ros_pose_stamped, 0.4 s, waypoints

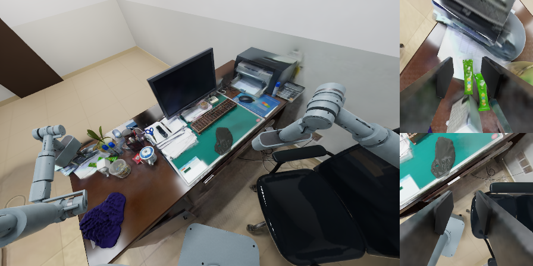R 597 -134 242, 32 11 -94, 33 -94 0, 36. L 438 908 80, -1 26 -97, 100 8 2, 46. Base. Head 14 54. Camera 261 12 777, 56 22 -80, 21 -97 -12
right_pose: {position: {x: 0.5970, y: -0.1338, z: 0.2422}, orientation: {x: -0.971, y: -0.167, z: -0.169, w: 0.027}}
right_gripper: {position: 0.0364}
left_pose: {position: {x: 0.4379, y: 0.9084, z: 0.0799}, orientation: {x: -0.673, y: -0.729, z: -0.094, w: 0.090}}
left_gripper: {position: 0.0463}
base: {forward: 0.0000, left: 0.0000, turn_left: 0.000}
head: {pan: 0.248, tilt: 0.948}

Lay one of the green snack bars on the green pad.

right_pose: {position: {x: 0.5972, y: -0.1336, z: 0.2422}, orientation: {x: -0.971, y: -0.167, z: -0.169, w: 0.027}}
right_gripper: {position: 0.0359}
left_pose: {position: {x: 0.4431, y: 0.9076, z: 0.0006}, orientation: {x: -0.668, y: -0.732, z: -0.094, w: 0.093}}
